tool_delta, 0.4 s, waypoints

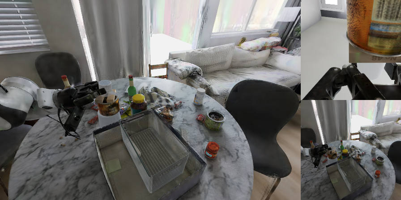R -169 255 439, 96 -28 9, -9 0 100, 45. Camera 504, 1 58 82, 100 -1 0

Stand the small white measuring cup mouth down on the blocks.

R500502501501500500530
